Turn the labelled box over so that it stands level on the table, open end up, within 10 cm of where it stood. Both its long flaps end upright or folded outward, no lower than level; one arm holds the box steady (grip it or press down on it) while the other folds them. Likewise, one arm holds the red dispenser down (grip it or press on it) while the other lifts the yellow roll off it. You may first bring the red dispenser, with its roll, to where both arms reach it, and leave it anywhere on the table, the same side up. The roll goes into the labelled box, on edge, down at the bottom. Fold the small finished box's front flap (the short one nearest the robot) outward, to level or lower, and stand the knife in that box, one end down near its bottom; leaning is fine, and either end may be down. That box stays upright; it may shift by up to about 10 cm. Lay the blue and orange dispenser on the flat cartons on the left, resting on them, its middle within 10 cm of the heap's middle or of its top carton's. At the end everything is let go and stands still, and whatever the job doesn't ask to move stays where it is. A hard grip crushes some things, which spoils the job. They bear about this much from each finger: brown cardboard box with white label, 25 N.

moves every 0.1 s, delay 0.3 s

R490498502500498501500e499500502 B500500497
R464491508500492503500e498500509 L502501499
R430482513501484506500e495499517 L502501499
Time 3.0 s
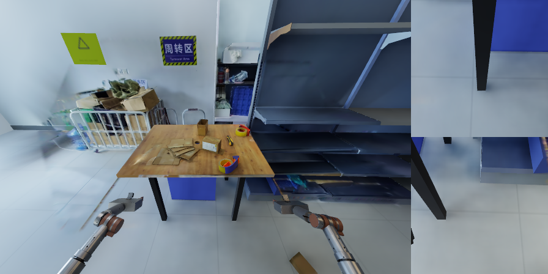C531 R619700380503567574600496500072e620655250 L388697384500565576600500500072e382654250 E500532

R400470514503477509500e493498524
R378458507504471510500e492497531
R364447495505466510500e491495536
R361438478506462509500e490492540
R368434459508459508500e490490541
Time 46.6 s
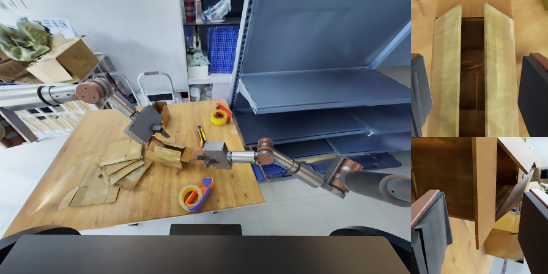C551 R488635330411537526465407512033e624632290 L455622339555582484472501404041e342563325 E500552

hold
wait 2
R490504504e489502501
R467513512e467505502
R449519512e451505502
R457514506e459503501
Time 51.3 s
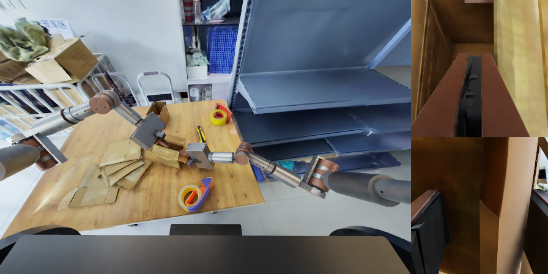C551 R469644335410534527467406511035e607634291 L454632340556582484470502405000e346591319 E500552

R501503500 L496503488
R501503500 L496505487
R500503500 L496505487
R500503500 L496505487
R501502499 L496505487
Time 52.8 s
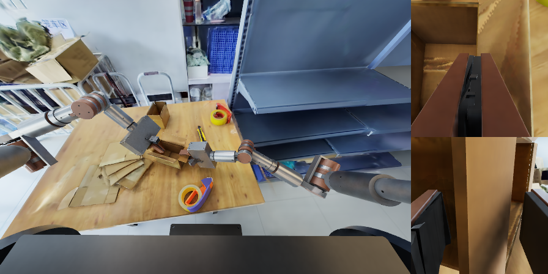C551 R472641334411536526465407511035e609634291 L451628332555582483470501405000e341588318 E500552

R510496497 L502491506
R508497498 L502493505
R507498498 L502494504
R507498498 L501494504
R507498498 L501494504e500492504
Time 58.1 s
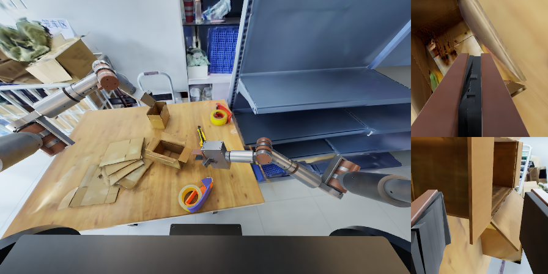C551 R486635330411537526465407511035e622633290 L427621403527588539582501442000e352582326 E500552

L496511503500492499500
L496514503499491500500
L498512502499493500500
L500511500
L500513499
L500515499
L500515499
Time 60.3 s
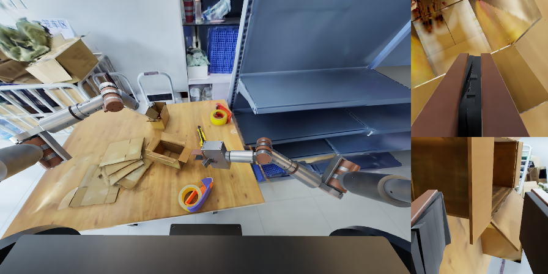C551 R486635330411537526465407511035e622633290 L426637394522588542588500453000e348592320 E500552

L500507499
L500506499
L500505499
L500505500
L500504500
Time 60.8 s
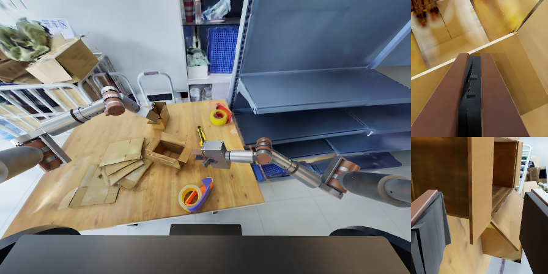C551 R486635330411537526465407511035e622633290 L426640393523588542588500453000e347594319 E500552

L500498495
L500494490
L500494492
L500498497
hold
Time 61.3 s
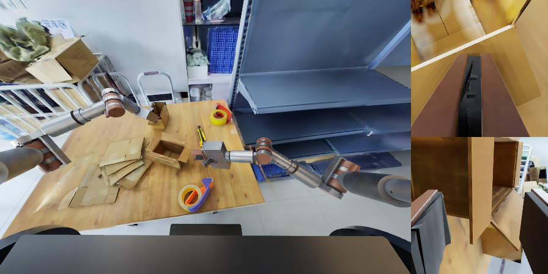C551 R486635330411537526465407511035e622633290 L426640391523588542588499453000e347594319 E500552

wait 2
L500495498500500500540
L501489496500500500540
L501487496500500500539
L500487496500500500517
L500487496
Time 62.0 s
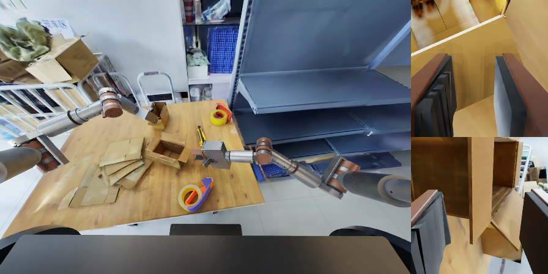C551 R486635330411537526465407511035e622633290 L426637390522588542588500453040e346593319 E500552

L500487496
L500489496
L501495499
hold
hold
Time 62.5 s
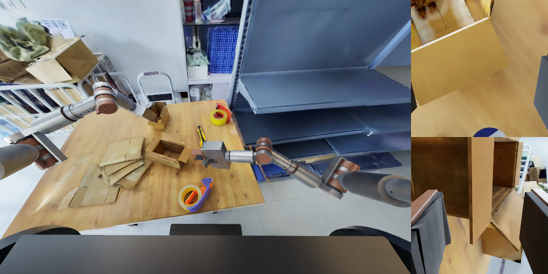C551 R486635330411537526465407511035e622633290 L427631387522588541588500453056e346590320 E500552

hold
R502500500500500498500e500500501
R506500501501499495500e501495508
R512500502501497491500e504488518
R519500504502496487500e506480526
R525498507503496484500e508474530
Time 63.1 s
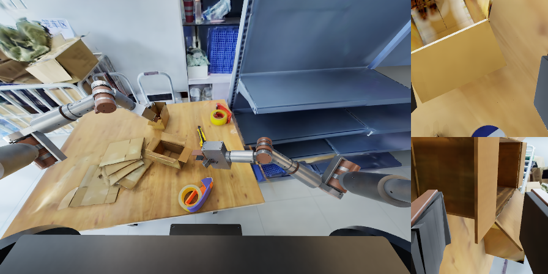C551 R488636330413542525459409511035e623629294 L427630387522588541588500453056e346590320 E500552

R533496509503496482500e508470533
R540493511504497480500e510466532
R545492513504498479500e510464531
R546489513505499481500e510464527
R546488513505501482500e510466522
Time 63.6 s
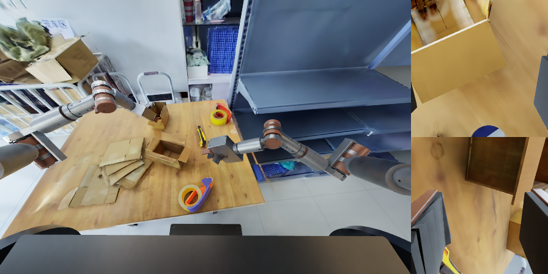C551 R504635333428566521433426505035e626618306 L427630387522588541588500453056e346590320 E500552

R541488512504502485500e508470518
R531488509504501489500e506477512
R519493506502501493500e503487507
R506497503e501495503
hold
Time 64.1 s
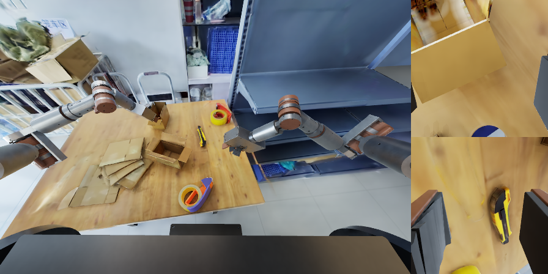C551 R527630338453584527413451502034e631603317 L427630387522588541588500453056e346590320 E500552

hold
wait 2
L503502500500499500500e504502501
L515507502497495499500e517507507
L530513503493490497500e535512514
L546516502491487496500e551514518
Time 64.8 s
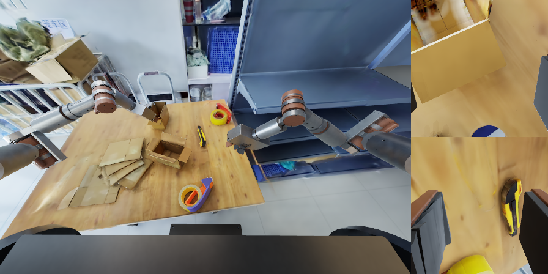C551 R528629338455585527412452502034e631600318 L427630387522588542589500454056e350591321 E500552

L559516498490485497500e565513519
L569513491489484499500e576508518
L575508484490484500500e584503514
L577502478492485501500e585497507
L573497472493486503500e583491502
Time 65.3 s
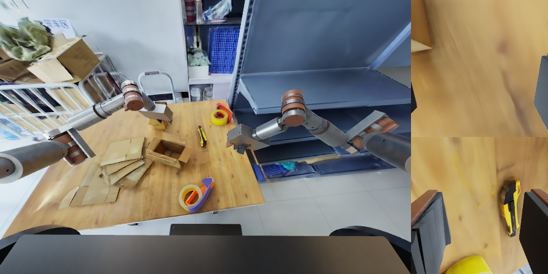C551 R529629338455585527412452502034e631600318 L456639386514595529598490485056e380595328 E500552

L565491470495487504500e576486496
L554488471497490504500e564485493
L540489476498493504500e547487492
L524493485499496502500e528492494
L510497494e510498497
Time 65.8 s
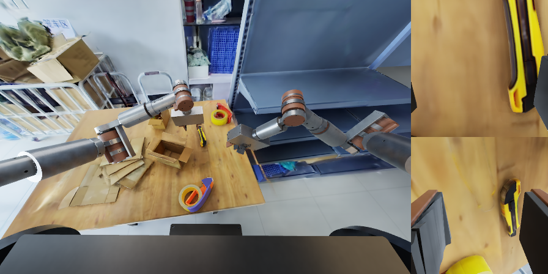C551 R529629338455585527412452502034e631600318 L486637372502598521599496509056e413592329 E500552

hold
hold
hold
hold
L506512497500498501500e506504496
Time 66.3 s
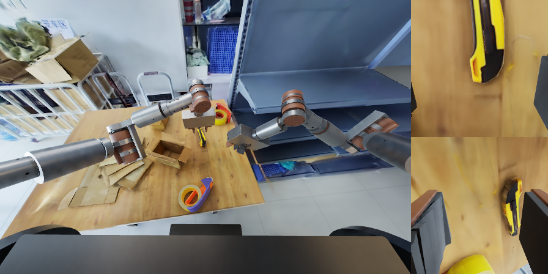C551 R529629338455585527412452502034e631600318 L493635368500598520599498513056e425590326 E500552

L516534492500496502500e517511489
L518538490500497502500e518512487
L508519494e509506493
L501504498
hold
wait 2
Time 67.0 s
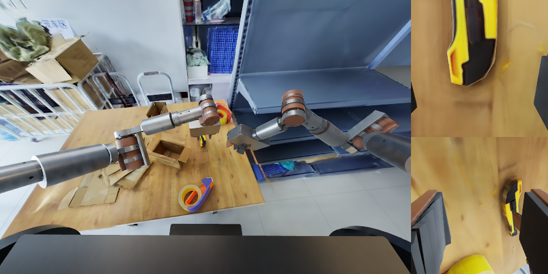C551 R529629338455585527412452502034e631600318 L498647365496598521599500517056e429594323 E500552

L499515503e499505498
L497543508500501500500e496516494
L495549507e495518493
L495525502e497509497
L498505500
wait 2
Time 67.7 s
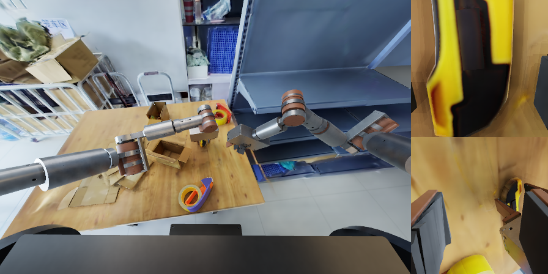C551 R529629338455585527412452502034e631600318 L497662368497598520599500517056e428598321 E500552

hold
L500500500500501500494
L500500500500501500494
L500500500500500500488
L500500500500500500488
L500501500500500500488
L500501500500500500488
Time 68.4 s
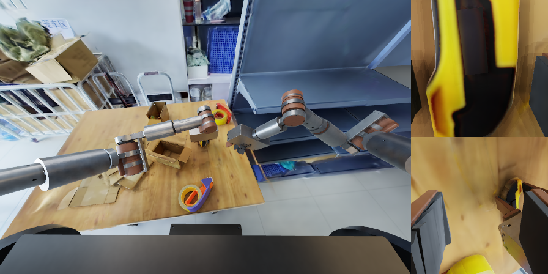C551 R529629338455585527412452502034e631600318 L497662368497598520599500516043e428598321 E500552

L500500500500500500488
L500500500500500500494
L500501500500500500494
L500500500500500500494
L500500500500500500504
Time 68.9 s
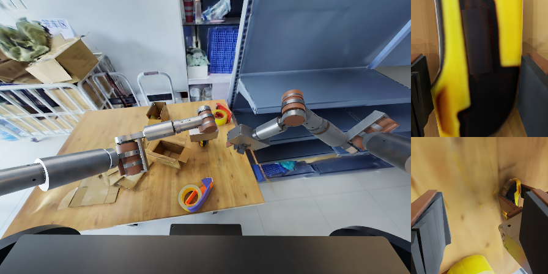C551 R529629338455585527412452502034e631600318 L497662368497598520599500516039e428598321 E500552

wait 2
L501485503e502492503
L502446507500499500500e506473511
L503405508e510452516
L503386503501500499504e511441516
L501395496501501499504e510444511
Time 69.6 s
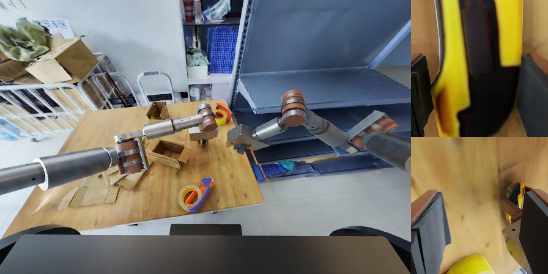C551 R529629338455585527412452502034e631600318 L496652369495598520599501517037e429592323 E500552

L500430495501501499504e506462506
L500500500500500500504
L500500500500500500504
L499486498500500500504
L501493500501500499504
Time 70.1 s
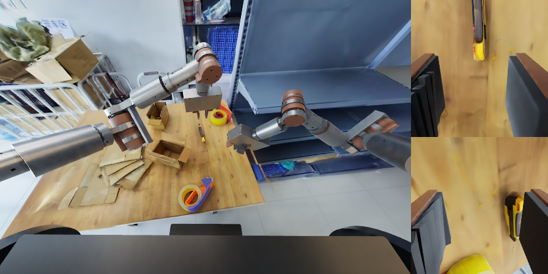C551 R529629338455585527412452502034e631600318 L496613368496598520599501516025e433571328 E500552

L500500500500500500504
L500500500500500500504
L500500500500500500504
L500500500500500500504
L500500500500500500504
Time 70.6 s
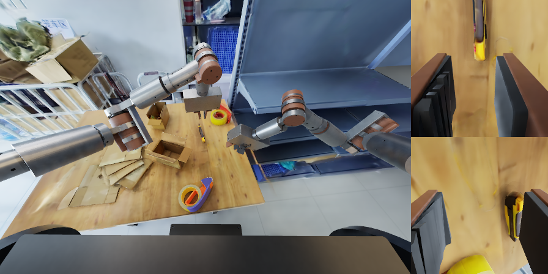C551 R529629338455585527412452502034e631600318 L496610368496598521599500516016e433572328 E500552

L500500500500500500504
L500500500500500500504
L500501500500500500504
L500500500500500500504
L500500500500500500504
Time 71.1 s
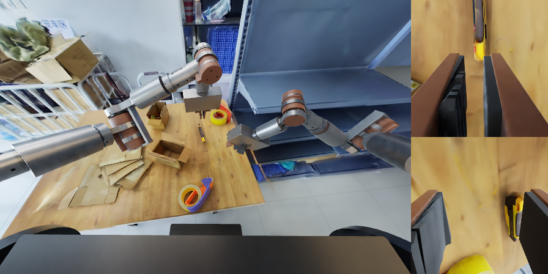C551 R529629338455585527412452502034e631600318 L496610368496598521599500516004e433572328 E500552

L500501500500500500504
hold
hold
L500506499501500500538
L501512498502500500538
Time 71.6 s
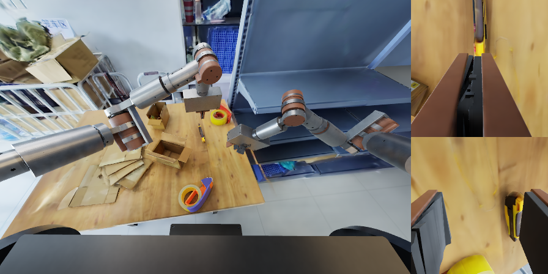C551 R529629338455585527412452502034e631600318 L496611368497598521599500516009e432573328 E500552

L501514498502500500519
L500514497502499499500
L500514497503499499500
L500514498
L500509498
L500509498502500500500e501514495
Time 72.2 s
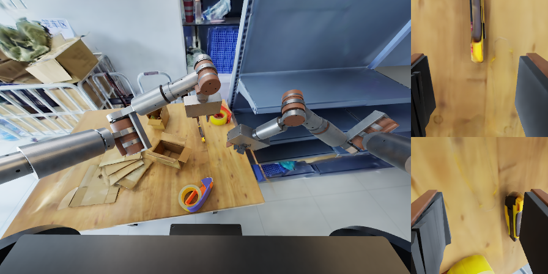C551 R529629338455585527412452502034e631600318 L497618367497597525599498517038e431579327 E500552

L501513498503500500500e500518494
L501515497502500499500
L500514497502500499500
L500514497502499500500
L501514497503499500500
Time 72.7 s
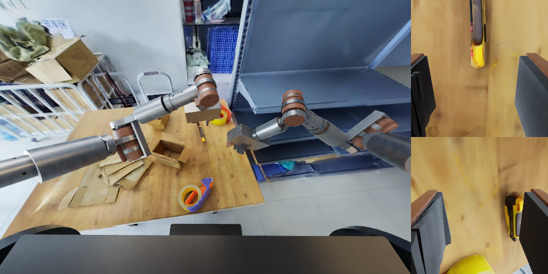C551 R529629338455585527412452502034e631600318 L497623366498596529599497517038e430585326 E500552

L500509498
L500510498
L501513498502500499500
L500514498503500499500e499518492
L500514497e500518491
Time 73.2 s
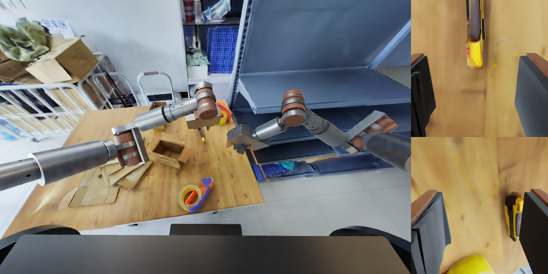C551 R529629338455585527412452502034e631600318 L497629365498595532598496517038e429591324 E500552

L501514496502500500500
L500511498
L500510498502500500500
L500509498
L500509498501500500500
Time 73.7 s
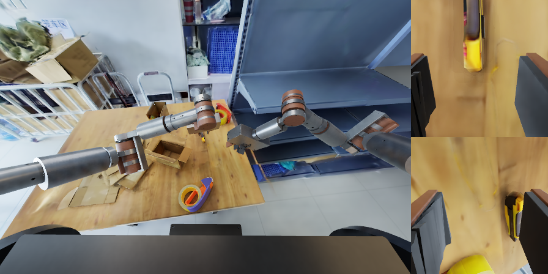C551 R529629338455585527412452502034e631600318 L497636364499593536598495517038e428598321 E500552

L500508499e502513491
L500507499501499499500e503514490
L501507498
L500506498501500500500
L501505499
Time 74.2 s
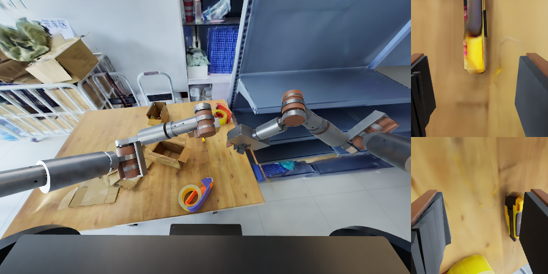C551 R529629338455585527412452502034e631600318 L497640363499592539598493518038e428602319 E500552

L501505499
L500504499501500500500e502508494
L500503499e502509493
L501504498
L500503499
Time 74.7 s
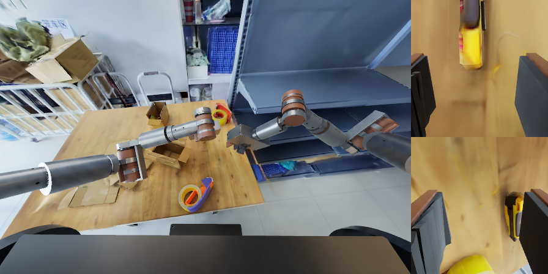C551 R529629338455585527412452502034e631600318 L497642363499591541598493518038e428605317 E500552

L500503500501500500500
L500503500
L500503499
L500503499e502507494
L500502500e502507494
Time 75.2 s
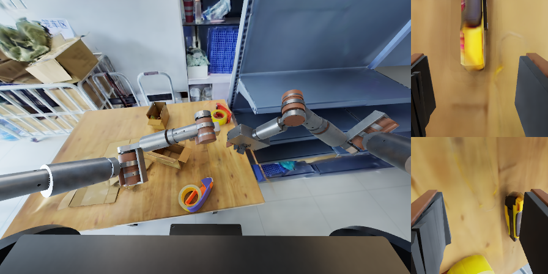C551 R529629338455585527412452502034e631600318 L497644363499591541598492518038e428607315 E500552

L501503499
L500503499501500500500
L500503499
L500503499
L500502500
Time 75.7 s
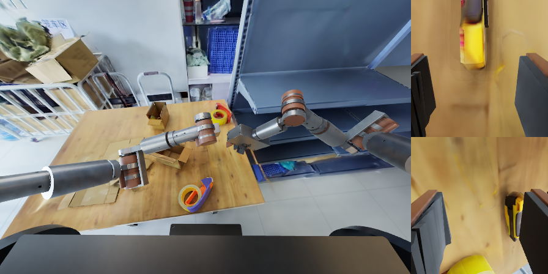C551 R529629338455585527412452502034e631600318 L497645362499591542598492518038e428609314 E500552

hold
hold
Le501504497
Le501504497
hold
hold
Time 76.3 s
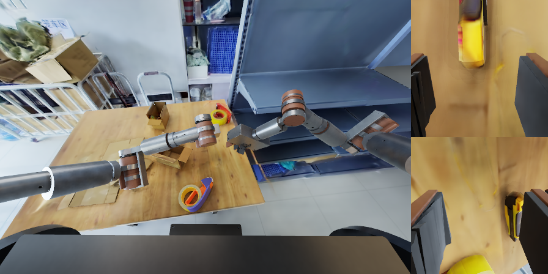C551 R529629338455585527412452502034e631600318 L498646362499590543598492518038e428610313 E500552

hold
L500515505501500499500e498507495
L500542513e495516489
L498546512e496515489
L498523505e499507495
L499505501
hold
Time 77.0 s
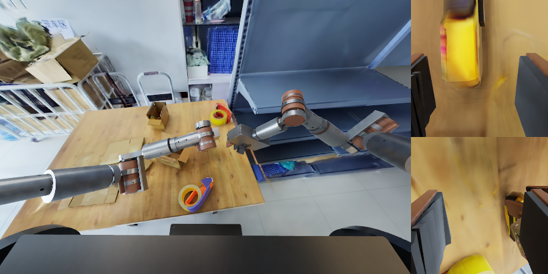C551 R529629338455585527412452502034e631600318 L498659366500590543598491518038e427614310 E500552

hold
hold
L500500500500500501491
L500500500500500501491
L500500500500500500483
L500500500500500500483
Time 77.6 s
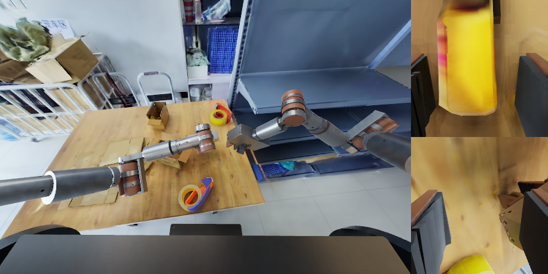C551 R529629338455585527412452502034e631600318 L498660366500590543598492518032e427615310 E500552

L500500500500500500486
L500500500500500500487
L500500500500500500492
L500500500500500500492
L500500500500500500492
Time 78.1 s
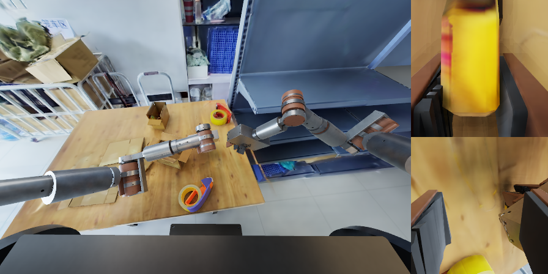C551 R529629338455585527412452502034e631600318 L498660366500590543598492518018e427615310 E500552

hold
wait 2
L501478502e502489509
L502430504499499499490e507462526
L501396502e510442536
L501414499502501500490e508450527
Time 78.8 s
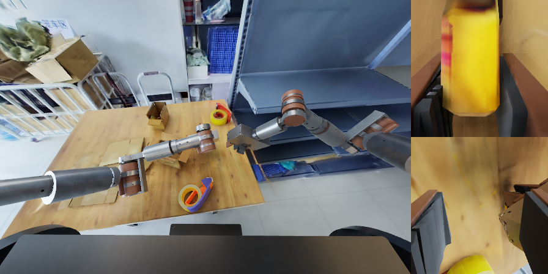C551 R529629338455585527412452502034e631600318 L497652366499591542598492518018e428609313 E500552

L501463500e504478511
L501492501
hold
hold
hold
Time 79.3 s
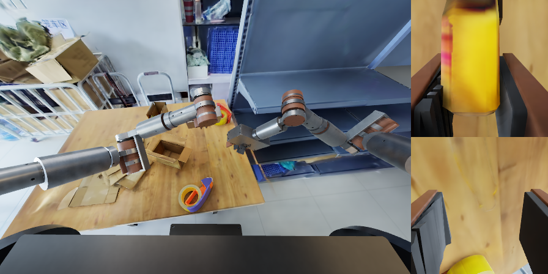C551 R529629338455585527412452502034e631600318 L497625367500590543598492518018e430595321 E500552

Le500500500
L500500501500501500490e499500500
L499500501500502501490e499501500
L498499502501504502490e499500500
L498499504501505503490e498500501
L497499504501506504490e498500501
L497498504502507504490e497501501
L496498506502508504490e496501501
